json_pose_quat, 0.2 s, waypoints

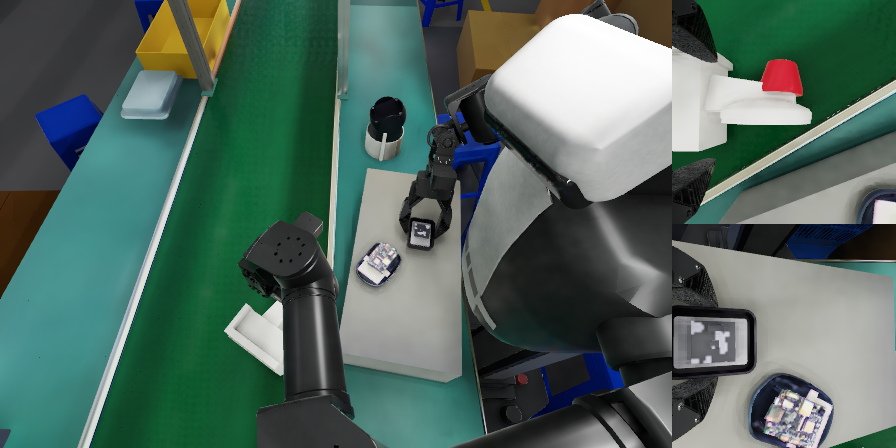R 110 -200 147, 8 49 -87, 99 -17 0, 66. L 432 -7 159, -1 -3 -100, -85 53 -1, 92. Camera 311 245 922, 2 -52 -85, -100 -3 0
{"right": {"position": [0.110, -0.200, 0.147], "rotation": [0.165, -0.737, -0.624, -0.197], "gripper": 0.066}, "left": {"position": [0.432, -0.007, 0.159], "rotation": [0.014, 0.485, -0.875, 0.011], "gripper": 0.092}}

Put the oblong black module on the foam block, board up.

{"right": {"position": [0.109, -0.199, 0.140], "rotation": [0.166, -0.737, -0.625, -0.197], "gripper": 0.025}, "left": {"position": [0.431, -0.008, 0.159], "rotation": [0.017, 0.486, -0.874, 0.012]}}
